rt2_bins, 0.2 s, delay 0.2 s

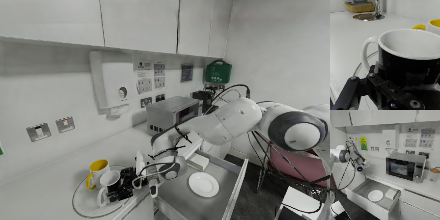R 632 582 56, 46 87 -20, 88 -47 1, 80. Camera 144 662 548, 74 -59 -32, -62 -78 0

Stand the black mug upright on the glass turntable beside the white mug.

0 128 128 128 128 128 128 138
